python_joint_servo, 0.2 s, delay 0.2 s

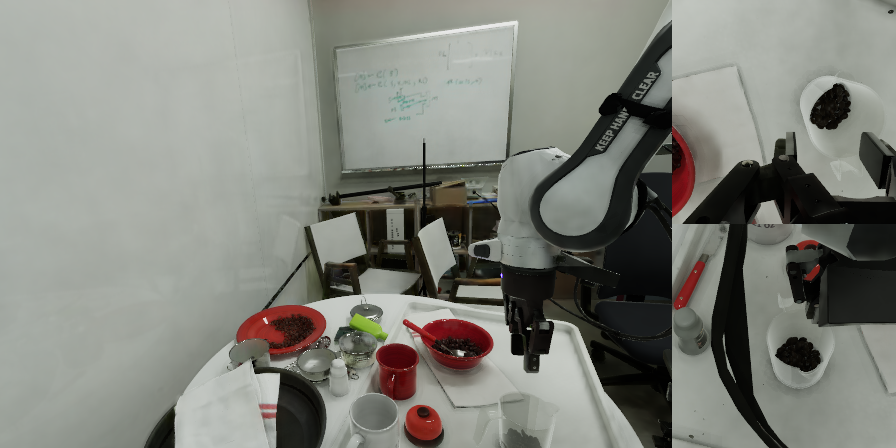R joints 16 9 -16 -149 18 153 -42, 425 -4 160, -4 10 -99, -43 90 10, 46. Camera 402 562 533, 55 -80 -24, -83 -55 -7
arm.servo_j([0.271, 0.155, -0.286, -2.598, 0.307, 2.668, -0.731])
arm.gripper.move(0.046)

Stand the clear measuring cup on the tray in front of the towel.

arm.servo_j([0.268, 0.242, -0.255, -2.570, 0.346, 2.738, -0.772])
arm.gripper.move(0.042)
